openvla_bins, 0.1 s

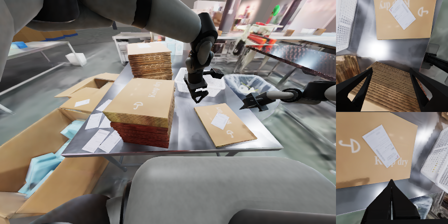R 432 -20 549, -32 39 86, -24 -91 33, 0. L 129 -85 459, 20 55 81, 17 80 -58, 88. Base. Camera 499, 0 -69 -72

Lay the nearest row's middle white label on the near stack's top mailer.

118 122 123 128 128 128 0 112 114 121 129 127 126 252 128 128 128
